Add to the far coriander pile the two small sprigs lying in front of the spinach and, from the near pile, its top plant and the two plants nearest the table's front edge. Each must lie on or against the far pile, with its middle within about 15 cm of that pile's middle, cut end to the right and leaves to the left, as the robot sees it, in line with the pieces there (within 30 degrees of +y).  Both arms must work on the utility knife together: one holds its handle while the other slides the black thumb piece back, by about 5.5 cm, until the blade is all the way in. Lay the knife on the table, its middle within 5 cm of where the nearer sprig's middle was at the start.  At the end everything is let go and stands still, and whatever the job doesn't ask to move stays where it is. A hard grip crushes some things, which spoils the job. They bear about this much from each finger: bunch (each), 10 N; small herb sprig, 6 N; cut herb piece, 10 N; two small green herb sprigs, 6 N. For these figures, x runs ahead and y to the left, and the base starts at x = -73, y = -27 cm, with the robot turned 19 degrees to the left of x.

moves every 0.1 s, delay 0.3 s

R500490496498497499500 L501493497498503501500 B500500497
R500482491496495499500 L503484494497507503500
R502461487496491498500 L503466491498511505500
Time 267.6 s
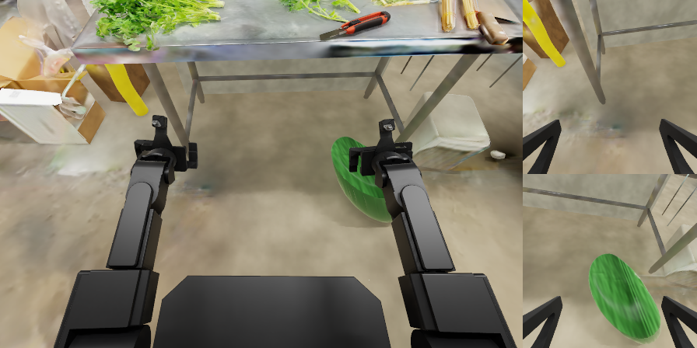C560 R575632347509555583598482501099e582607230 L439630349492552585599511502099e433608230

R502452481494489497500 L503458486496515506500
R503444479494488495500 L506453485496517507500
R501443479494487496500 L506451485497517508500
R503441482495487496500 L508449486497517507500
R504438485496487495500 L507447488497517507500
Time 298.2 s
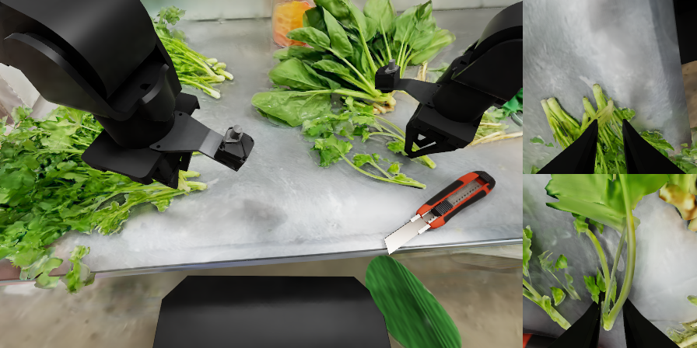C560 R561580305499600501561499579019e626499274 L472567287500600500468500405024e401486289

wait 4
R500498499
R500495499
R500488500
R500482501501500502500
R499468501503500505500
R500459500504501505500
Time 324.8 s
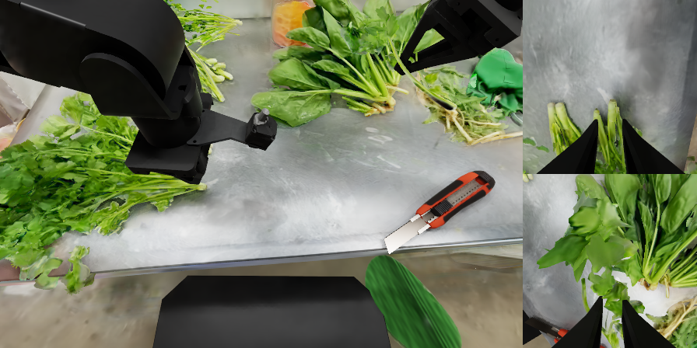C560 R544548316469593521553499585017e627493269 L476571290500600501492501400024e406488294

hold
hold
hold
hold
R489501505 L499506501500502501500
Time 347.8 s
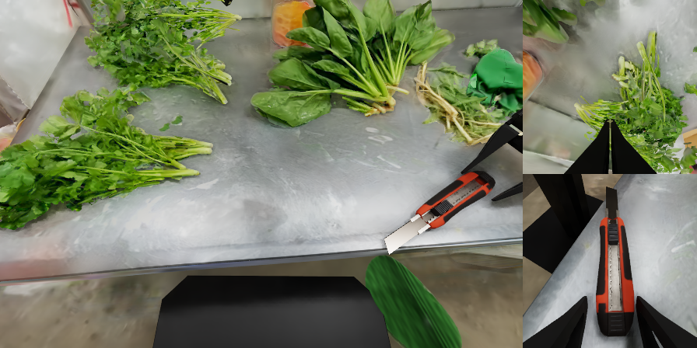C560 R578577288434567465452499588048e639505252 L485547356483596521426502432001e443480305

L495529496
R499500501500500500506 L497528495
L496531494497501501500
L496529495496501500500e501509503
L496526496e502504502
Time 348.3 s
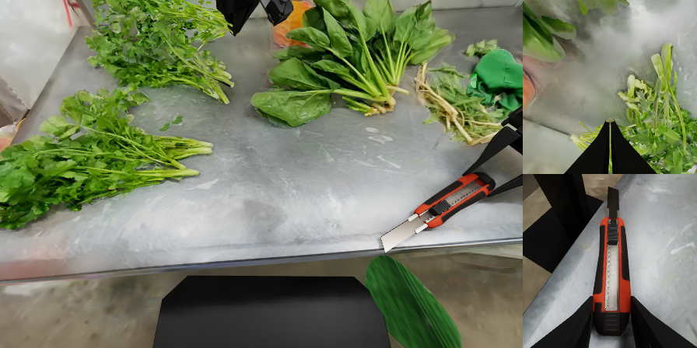C560 R577577288435567464451499587036e639505253 L487561357487597519426503432001e443488308

L493517496499501503533
L498509495499501501533
L498506496499501501521
L498506495e507491498
L498501496e508486496
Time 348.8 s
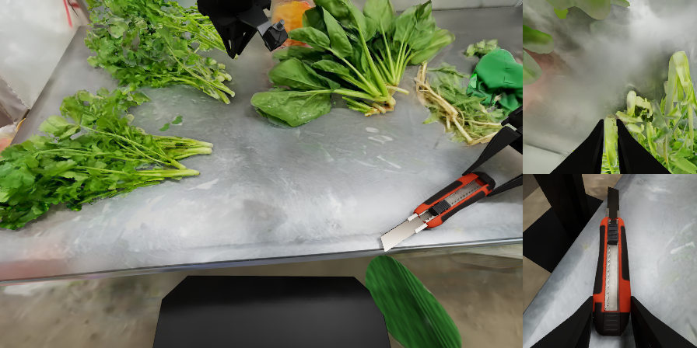C560 R577577288435567464451499587036e639505253 L486570357487598517427502432021e443491309

L496491497500502503500
L503484498498501498500
L504480496496501496500
L506473499496500494500e502481492
L505469502497499493500e504478491
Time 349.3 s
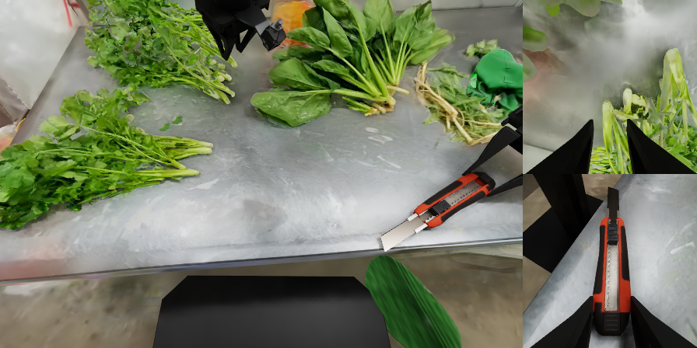C560 R577577288435567464451499587036e638505253 L485568356486598515426500433033e445487308

L501469505499498496500
L500482502498498496500
L502488503498499496500
L503488501497499496500e507488494
L503490502498498495500e510484493
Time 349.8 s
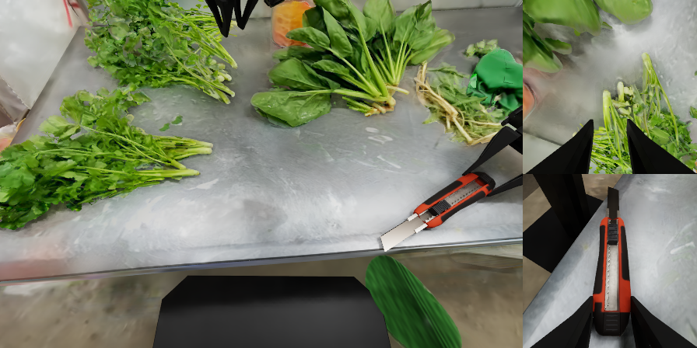C560 R577577288435567464451499587036e638505253 L487556353493600507425500433033e446480305

L495489505501499501500
L498492502
L501496501498500498500
L502493501498500497500e509490495
L505493501499499496500e510488494
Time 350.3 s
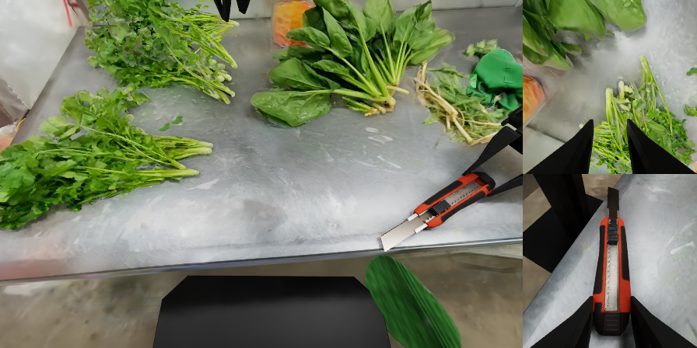C560 R577577288435567464451499587036e638505253 L488550353498600503426500433033e447475302

L497494502
hold
L498503501
L498503501
L498503501
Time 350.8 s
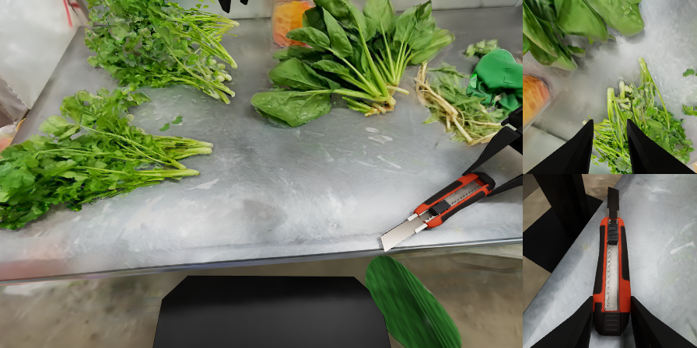C560 R577577288435567464451499587036e638505253 L489547353500600501425501433033e449472301

L499502501
hold
hold
hold
R500497500 L504501491499497497475
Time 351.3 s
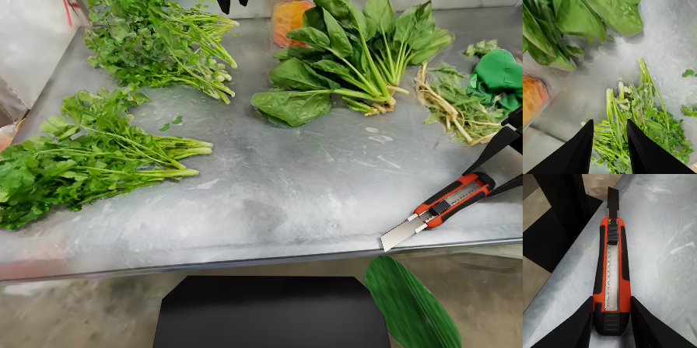C560 R577577288435567464451499587036e638505253 L489547352501600501426501433033e450472301

R500493500 L509501480497494494475
R500486501499500501500 L508498473497493493487
R499479502500500503500 L505496468497491493500
R499478506502500503500 L502499469497494496500
R495481508502503503500 L504503465495494495500e479494492
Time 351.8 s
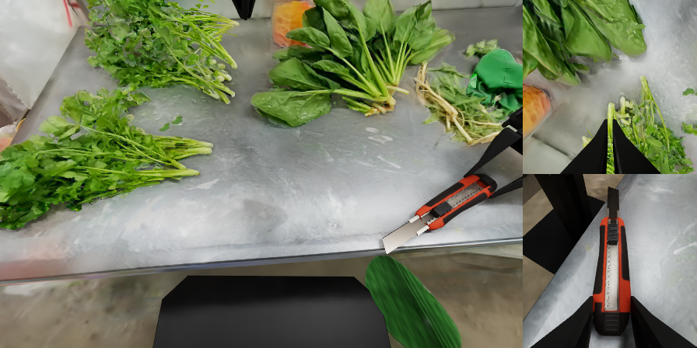C560 R578577287435566462451502587036e639504253 L494549347509600498430504428005e449471300

R490482509501506503500 L510504461494492492500e471499495
R490482510501506503500 L509503462494494491500
R488487514502509501500 L513504458493495491500
R484493514502512500500 L514501458495494491500e473501494
R487498512501511499500 L508501461495494493500e466508497
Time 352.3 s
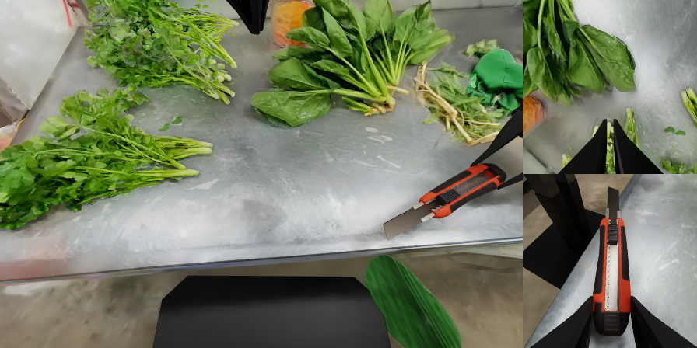C560 R574569288430561464456502590036e638503252 L499548334522597496445509417006e442464294

R483498512501512499500 L515503459493494489500
R478497514502513499500 L520510458492493488500
R481497506501507499500e501505500 L514509462493497492500e475522507
R478498502500508500500e503510498 L513511465493496492500e471531511
R473499507500514502500 L522512468492492486500
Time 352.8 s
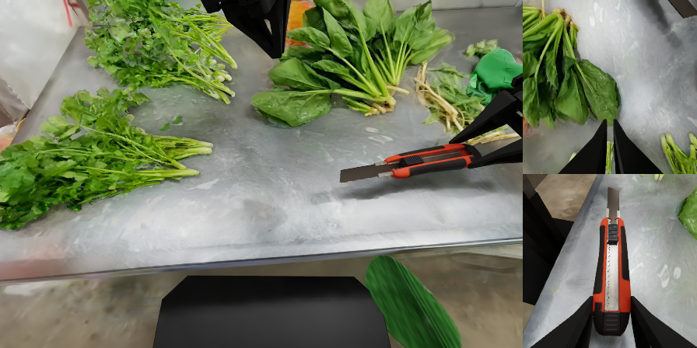C560 R566567296423561483479500598036e638501253 L506548321539592496461512409006e432465293

R479502502501510500500 L523516463492494488500
R483504497500506500500 L525517465492494489500
R488511497500503498500e501513502 L525523472492494490500e495541520
R491519495500499496500e500516506 L525525476492494490500e498547522
R493513495 L517516480494498492500
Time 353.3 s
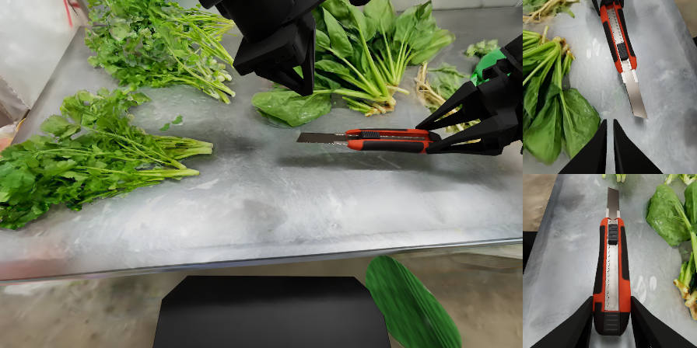C560 R556568302422563501501500600036e638503254 L516554310555583497478511403006e425475297

R497505498502498498500 L513512485496499495500
R496503500502498499500 L517509491498497494500
R496505498502497498500 L518515487496498494500
R496505497 L513512484496500496500e504523509
R496503497 L510508487497500497500e502520507
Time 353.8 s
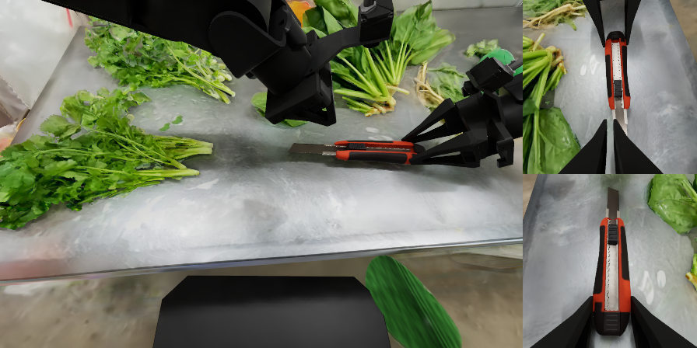C560 R555575301425566502504502600036e638507255 L525563306566575499492506400006e425489304

R496503497 L511504489497500496500
R496502497 L510505489498500496500
R497502497e501505500 L510504489498500496500
R497502498e501505500 L509504488498500497500
R498501498 L509504489498500497500
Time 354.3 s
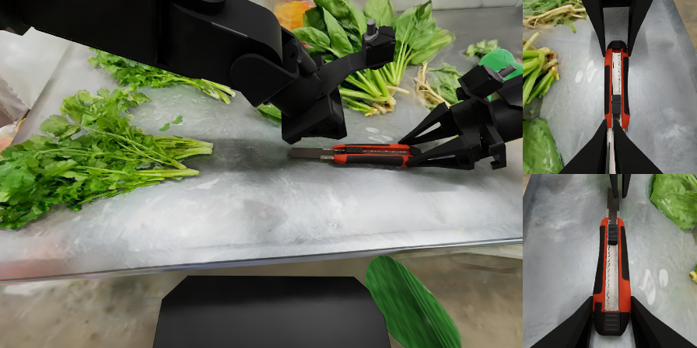C560 R555576302426567502503501600036e638507256 L529568305570571500497503400006e427497307

R499500499 L509504488498501497500
R499501499 L507503489498501498500
L505500489498502498500
L504498490499503498500
L503498491
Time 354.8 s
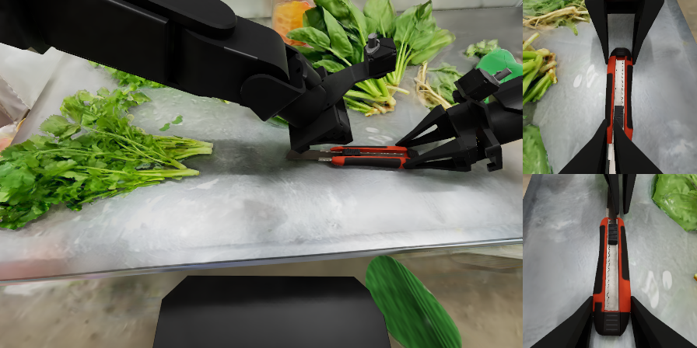C560 R554577301426567501503501600036e638509256 L532571304573568502502501400006e429501309

L503499492
R499501498 L503499492
L502499493
L501499495
L501500498
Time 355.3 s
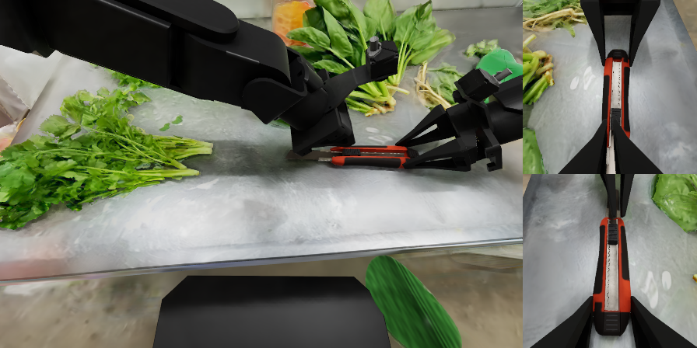C560 R554577301426567501502500600036e638509256 L533571304574567502501501400006e429502309

hold
hold
hold
hold
L502503500500501500500
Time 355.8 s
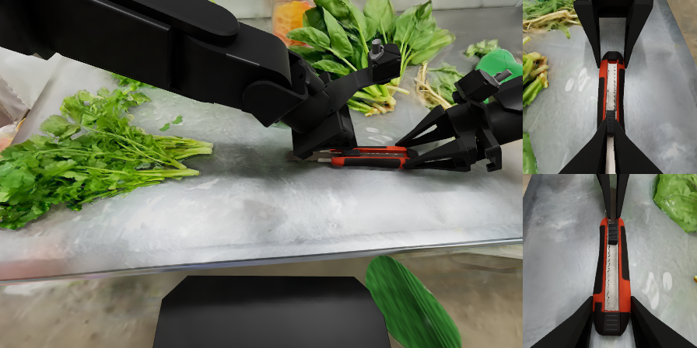C560 R554577301426567501502500600036e638509256 L533571302574567500500500400006e430503309

L504507500500502501500
L505510501499502501500
L503511505
L500511510
L499511508
L498513507
L498514507e499512501
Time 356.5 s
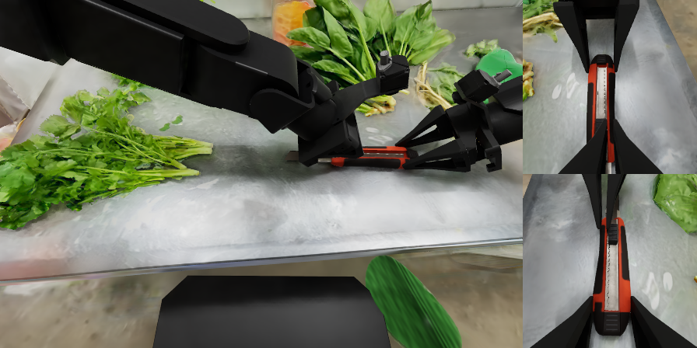C560 R554577301426567501502500600036e638509256 L536572299575566496495499400006e432505310

L499513507e500512502
L500513507
L504513507499498503500
L509513506500499503500
L514513506499498503500
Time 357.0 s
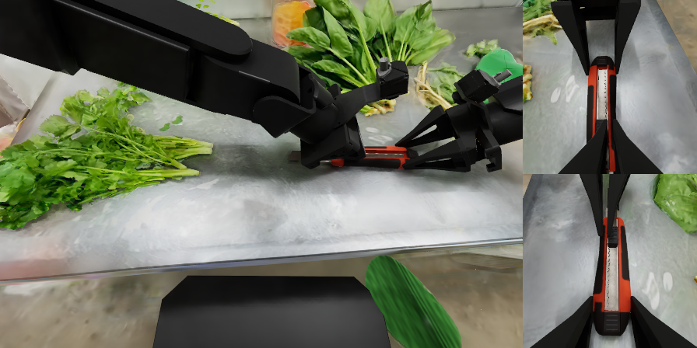C560 R554577301426567501502500600036e638509256 L537574299576565496494501400006e433508311

L515513506499498503500
L516513506498497503500
L516513506498497503500
L514513506499498503500e515513504
L512513506498497503500e513513503
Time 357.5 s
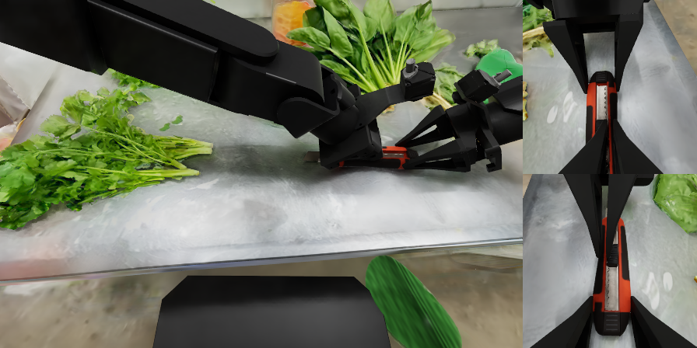C560 R554577301426567501502500600036e638509256 L544574299576565496493502400006e439509312

L507510506498497502500
L503507506499498503500
L501500505499498503500
L501493505499498502500
L498485505
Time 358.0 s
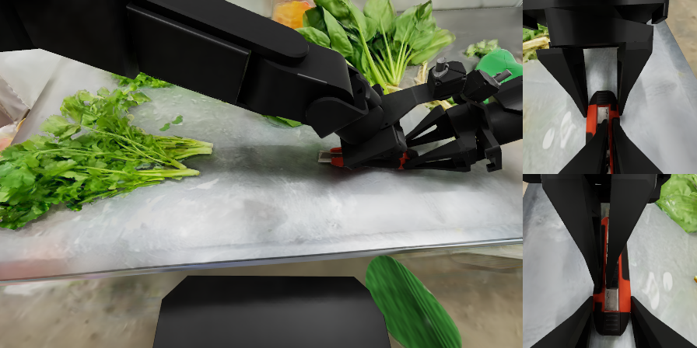C560 R554577301426567501502500600036e638509256 L551573299576565496494501400006e444511313

L495479506
L492475508
L488477506
L489487506e485495497
L493493506e490499498
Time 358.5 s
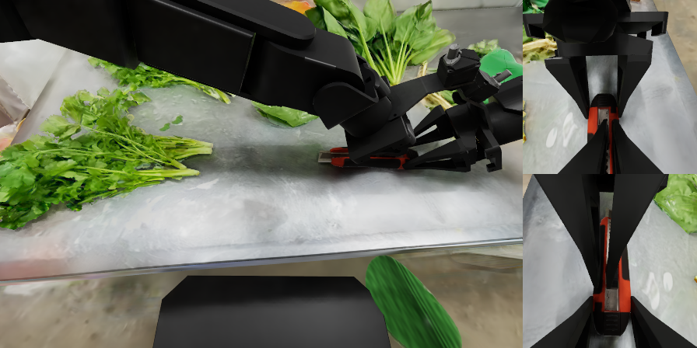C560 R554577301426567501502500600036e638509256 L551570299574567495495499400006e444509313

L497496504
L496500504
L496500504
L496500504
L496500504
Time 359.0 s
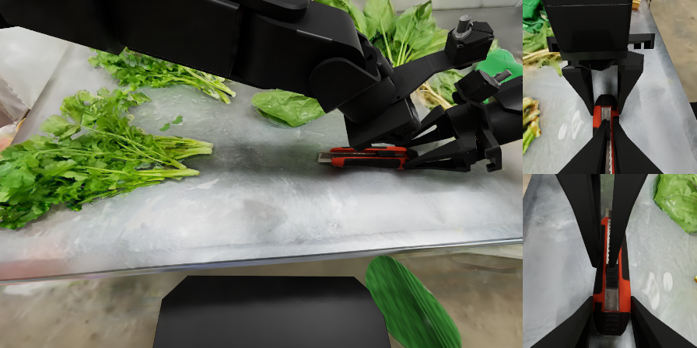C560 R554577301426567501502500600036e638509256 L549565300574567496495500400006e441506312

L497500502
hold
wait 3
R500500501500501500527 L489497500500499504517
R500500501500501500527 L478493499499499507517
R500499500500500500518 L469486499500498508510
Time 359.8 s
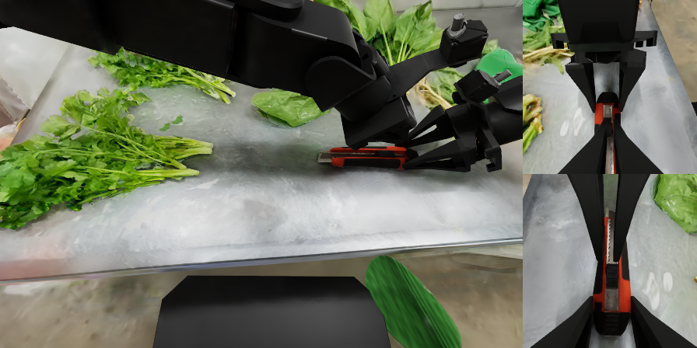C560 R554577301426567501502500600036e638509256 L548565300574567497496500400006e440505312

L466485499501497508500
L469487495500499508500
R502496500 L468491495500499509500e476488489
R504492500 L466493496500498509500e475490488
R506489501 L467492496499498507500
